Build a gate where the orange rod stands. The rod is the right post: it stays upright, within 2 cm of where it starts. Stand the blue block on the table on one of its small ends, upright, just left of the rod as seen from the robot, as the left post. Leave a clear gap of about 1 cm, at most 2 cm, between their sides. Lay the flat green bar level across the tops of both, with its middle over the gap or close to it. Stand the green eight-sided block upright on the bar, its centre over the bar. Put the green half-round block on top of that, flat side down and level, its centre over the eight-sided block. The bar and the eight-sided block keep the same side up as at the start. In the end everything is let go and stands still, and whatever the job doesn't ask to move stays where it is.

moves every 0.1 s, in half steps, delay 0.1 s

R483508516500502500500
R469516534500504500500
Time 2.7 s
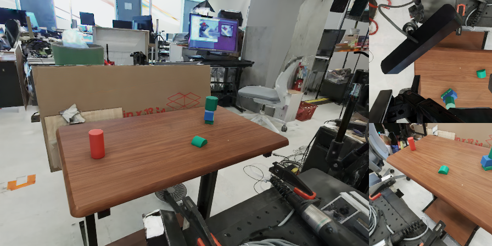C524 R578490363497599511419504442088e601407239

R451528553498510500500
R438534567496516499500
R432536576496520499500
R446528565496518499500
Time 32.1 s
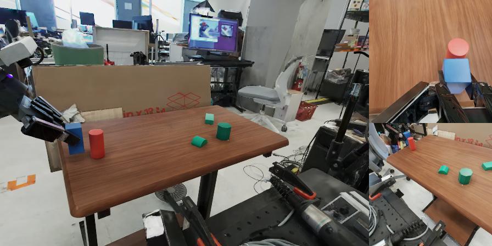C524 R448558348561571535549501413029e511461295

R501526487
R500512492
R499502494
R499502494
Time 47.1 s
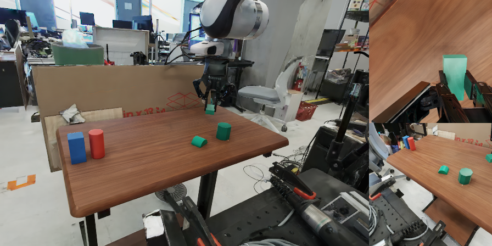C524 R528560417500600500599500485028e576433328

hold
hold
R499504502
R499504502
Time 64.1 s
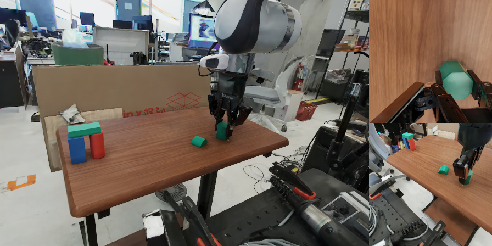C524 R534566386500600500561500421038e572418313

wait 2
R500484498
R500466498
R500450498
R500432498
R501438494
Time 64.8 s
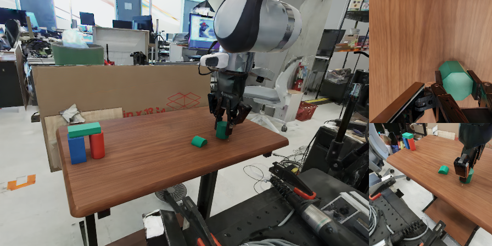C524 R534565387500600501561501421038e572418312

R501448487
R502462483
R502472481
R502478481
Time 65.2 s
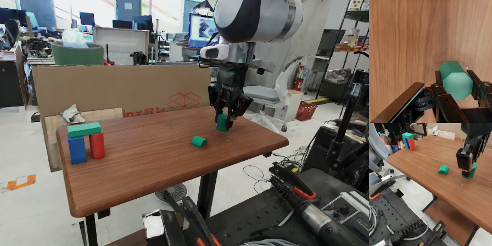C524 R534560388500600502561501421038e572416309

R502478481
R503478485
R505482488
R506490492
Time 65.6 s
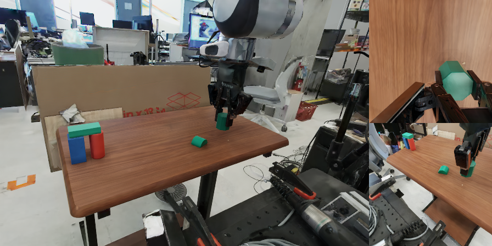C524 R534558387500600500560500420038e572415308

R505498495
R503502497
R500504498
R498504500
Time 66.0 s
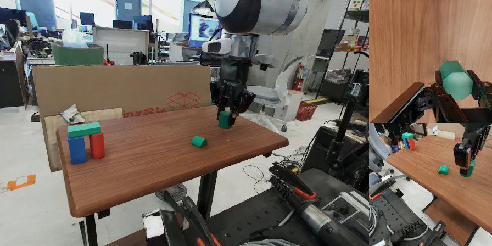C524 R535557386500600499561500421038e573414307

R497502503
R497502505
R497502505
R497502505
R497502505
R497502505
R497502505
R490482502
R483460498500498500490
R453436483500494500490
R428418466500490498490
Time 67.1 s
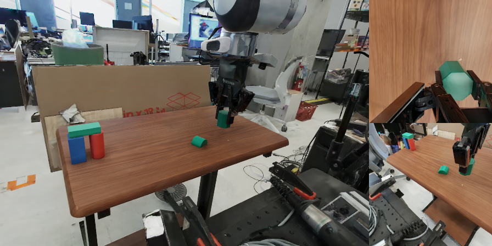C524 R533555386499600500561500421038e573414305

R415424455500490498490
R412436449499490496490
R418450450499494496490
R446468464
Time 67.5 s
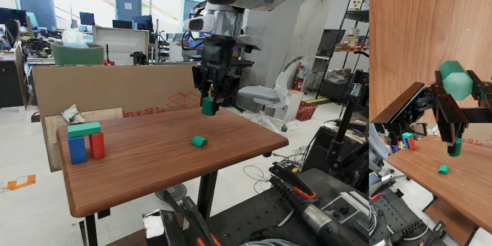C524 R519545381498600501567502426038e571410299

R447474468497500497490
R443478469497500497490
R429476464497500497490
R441480469
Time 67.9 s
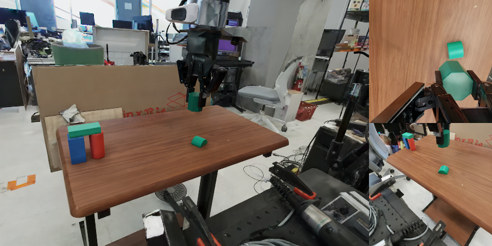C524 R510542375498600500570501429038e569409296

R437480468499500496490
R434482467499500496490
R426480465499498496490
R442486473
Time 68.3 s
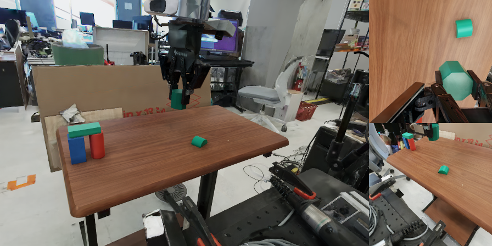C524 R499539370498600500572502431038e566409295

R438488474499500494490
R434492473499500494490
R423494469499498494490
R437500478
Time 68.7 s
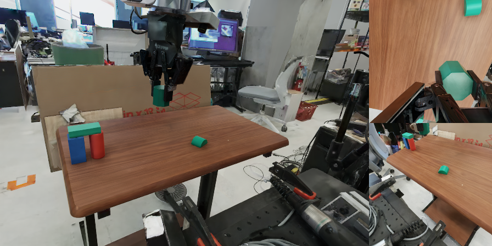C524 R489537365497600500574502433038e564410294

R436502481501498494490
R432506482501498494490
R423506478501498494490
R439506484501500494490
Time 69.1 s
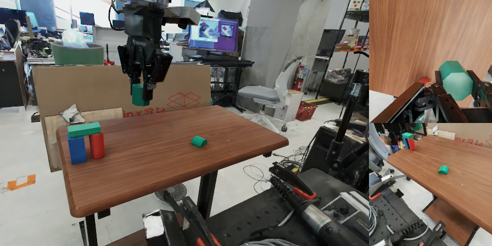C524 R479536359497600499577502436038e561411295

R434508483501498494490
R430510482502498493490
R420512476502498493490
R437512485502500491490
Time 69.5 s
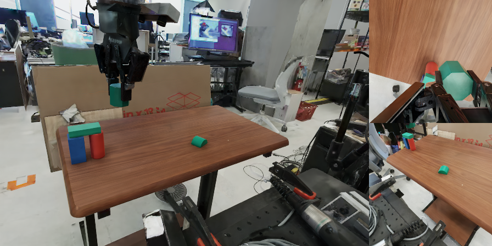C524 R468535355497600499579502439038e557413297

R439518484500500492490
R442520489502500493490
R442522489502500493490
R458520496502502493490
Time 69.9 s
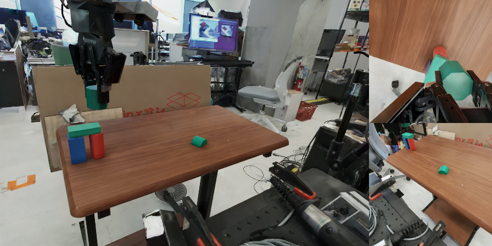C524 R459536350497600498581501441038e553415299

R469528499502504493490
R479534505502504493490
R485538508502504493490
R485536508504504493490
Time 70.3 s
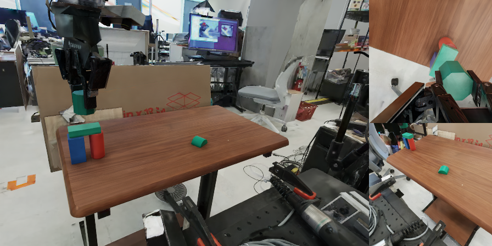C524 R454539348497600498581501442038e550418301

R488534509505504495490
R490532511505506495490
R493530514505506497490
R494530516505506497490
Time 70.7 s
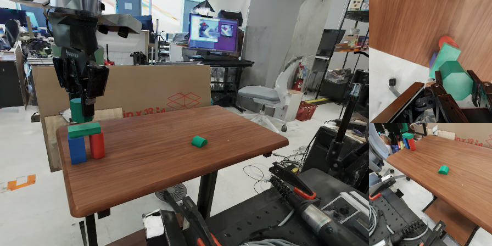C524 R453542347498600497581499442038e549420302

R494530516507504496490
R494524518507504496490
R494520518507504496490
R494516518507506496490
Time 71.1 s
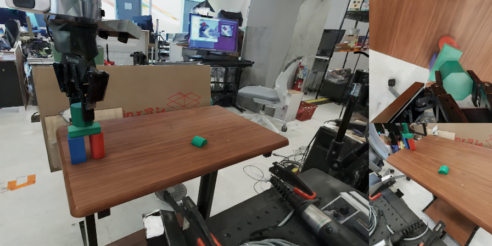C524 R453544347499600496581499442038e548421303

R494514516507506496490
R496512515507504496490
R496512515507504496490
R495512512506504499490
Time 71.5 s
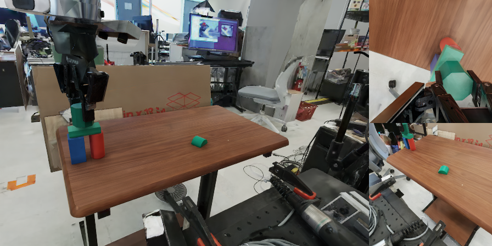C524 R453545348499600498581499441038e547421304

R496510509
R497506505
hold
hold
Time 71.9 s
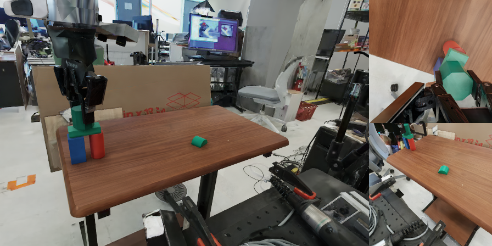C524 R453547349500600499580500440038e546422304

hold
hold
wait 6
R503498497500500500537
R503498497500500500537
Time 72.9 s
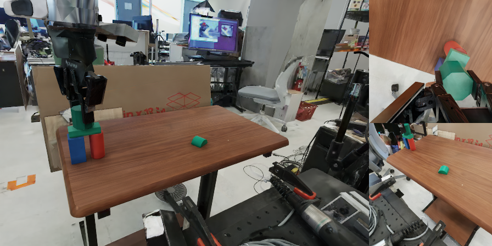C524 R452547349500600500580500440038e546422304

R503498497500500500537
R503498497500500500528
R503498497500500500519
R503498497500500500511
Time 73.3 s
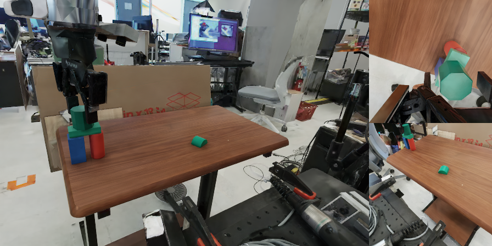C524 R452547349500600500580500440068e546422304

R503498497
R503498497
hold
hold
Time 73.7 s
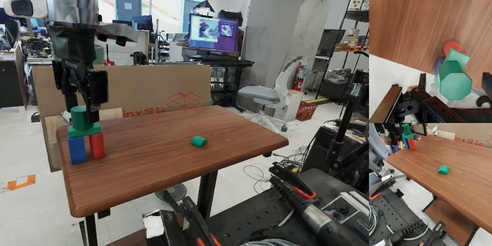C524 R452547349500600500580500440075e546422304

hold
hold
hold
hold
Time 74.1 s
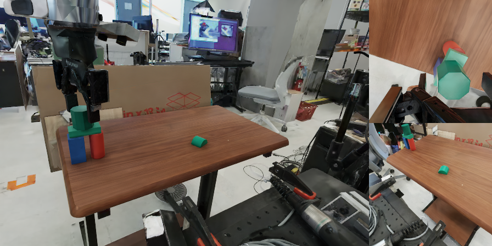C524 R453546349500600500580500440075e546422304

R498480500500500500514
R498460500500500500514
R518456508498500499511
R540456513
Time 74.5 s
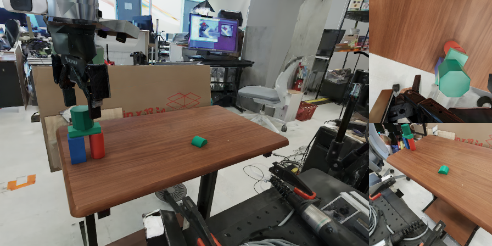C524 R452544350499600501580501440088e547421303

R568472518
R588486524495498497500
R594496524496496499500
R594502524496496499500
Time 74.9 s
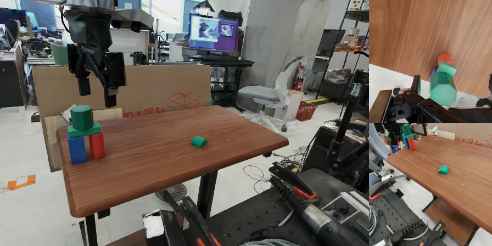C524 R461540354500600502579501439089e552417301

R592506523494496501500
R592506525497496503500
R563504515497494503500
R564504517497494503500
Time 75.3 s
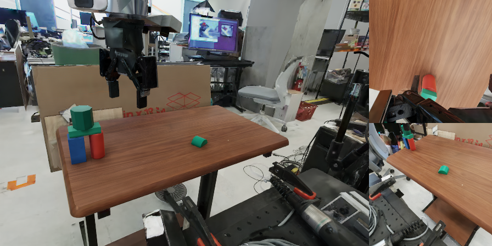C524 R475541359501600501579499438089e557414299

R567506521497494503500
R578508526497496503500
R561506522
R563508524
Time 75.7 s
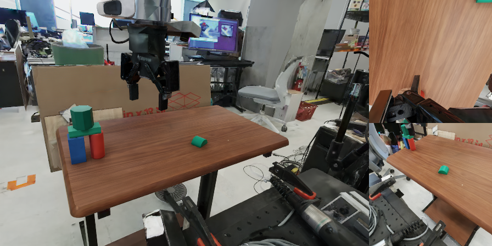C524 R485543362501600500579499439089e561412298

R563512524499496504500
R575516529499494504500
R557510521499494502500
R559514523
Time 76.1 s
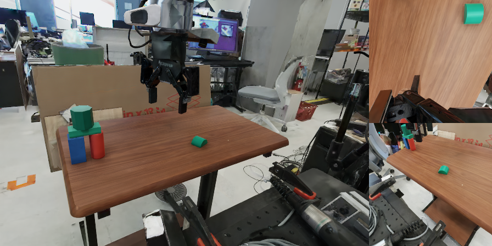C524 R496546366501600500579499439089e564411298

R561518524
R569524529499496504500
R555518524
R548522521
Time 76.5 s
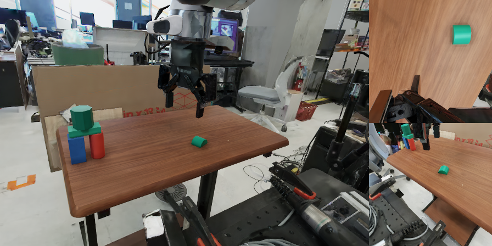C524 R506549370501600500579499439089e566411299

R537524518497496503500
R533528517497494503500
R529528516497494503500
R523530517497494503500
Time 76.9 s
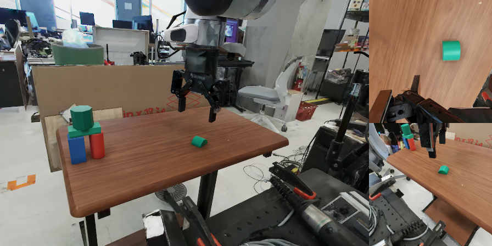C524 R513552371501600500579499438089e568411300

R512526516499496502500
R505526513499496502500
R501526512499494502500
R501528512499494502500
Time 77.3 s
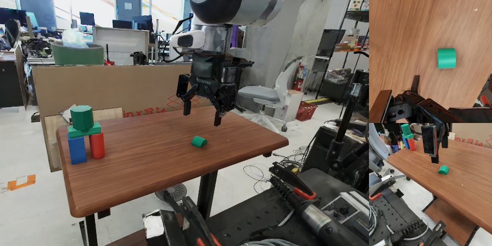C524 R516554372501600500578499438089e568412301

R501530514499494502500
R502532516499494502500
R502530516498494500500
R502524516498492500500
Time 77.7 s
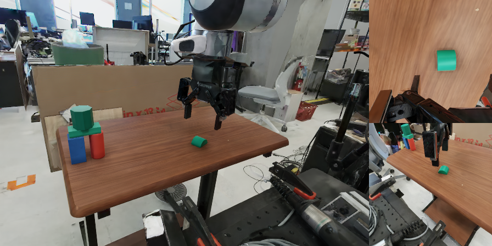C524 R516557372500600500578500438089e568413302

R500518516498492500500
R498514517500492500500
R496512517500494500500
R496512517500494500500
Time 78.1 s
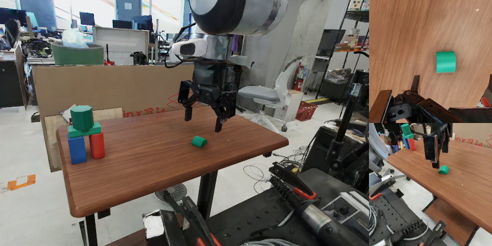C524 R517558372500600500578500438089e568413303

R498512517500494500500
R496512515
R495508514
R496506509
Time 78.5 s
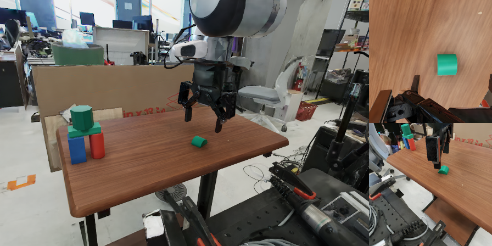C524 R517559373500600500580500440089e568414304

R497502505
hold
hold
R501496498
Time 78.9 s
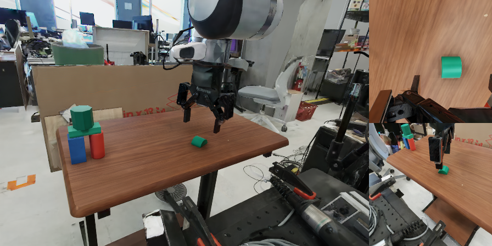C524 R516560374500600500580500440089e567415306

R501496498
R501496498
R501496498
R501496498
R501496498
R501496496
R501516496
R501534498
R501550496
R499564496
R497554497
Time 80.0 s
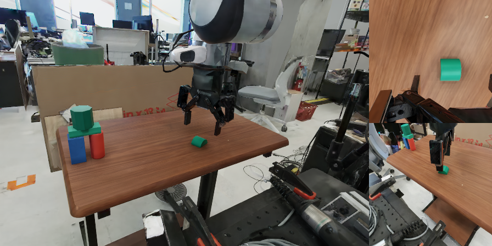C524 R517563374501600500581499441089e567416307

R494538499
R492520502500506502500
R491510504502506501500
R491506504502506501460
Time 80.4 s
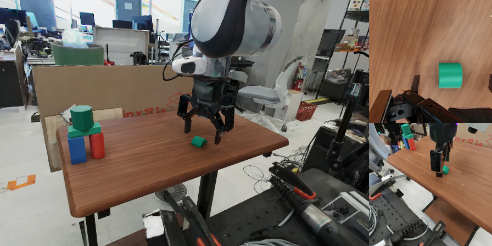C524 R518567374500600499581499442089e566418310

R493506504502506501460
R494508501500506500460
R496508501500504500460
R498506500500502500460
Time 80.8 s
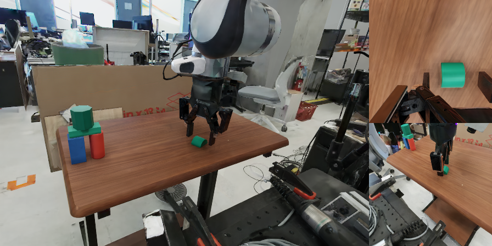C524 R517568374500600499580500440062e566418311

R499504502500500500460
R500502502500500500460
R500500502500500500463
R500498500500500500471
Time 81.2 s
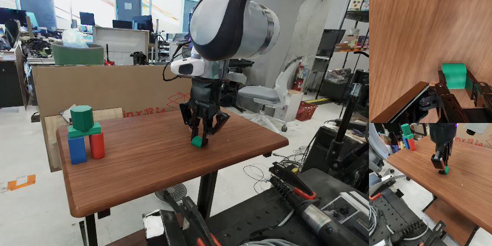C524 R517568374500600500580500440030e565419311

R500500500500500500471
R500498498500500500471
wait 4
R500482500
R500464500
R501446498
R503432495
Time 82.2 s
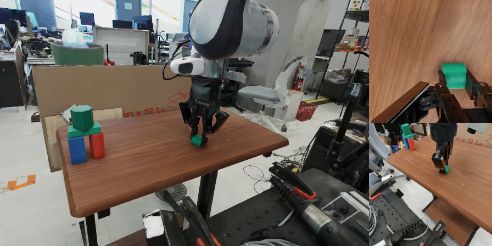C524 R516567375500600500580501440030e566418311

R503442489
R507458486
R508474482
R510486481494500501490
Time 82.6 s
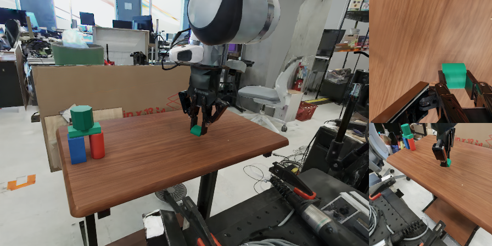C524 R515561377500600502580501440030e566416307

R509488479494500501490
R509488479494500501490
R508488484
R507490488
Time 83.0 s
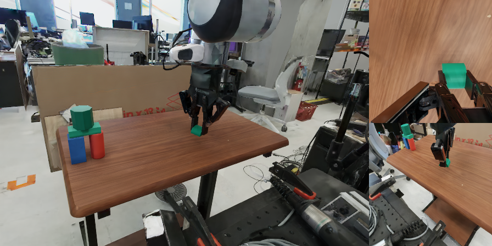C524 R516561375500600501579500439030e567415307

R504492493
R501496498
hold
hold
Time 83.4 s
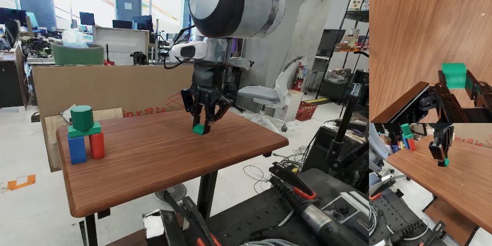C524 R517559374500600500580500440030e568414305

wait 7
R494482501
R492462500
R469430491
R448402482
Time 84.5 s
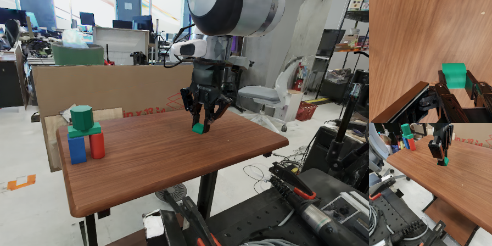C524 R516558374499600499580500439030e568413304

R421392470
R402394462
R399416459
R404438461
